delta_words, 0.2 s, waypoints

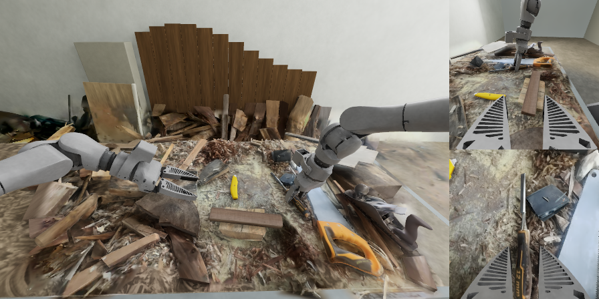R 286 579 515, -9 97 24, 94 0 33, 54. L -104 428 425, 87 49 8, 9 0 -100, 73. Base. Camera 605, 0 55 83, 100 0 0

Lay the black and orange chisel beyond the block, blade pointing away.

R left 1 away 1 tipaway 0 close 1 L right 0 tipaway 0 open 1 B500500500
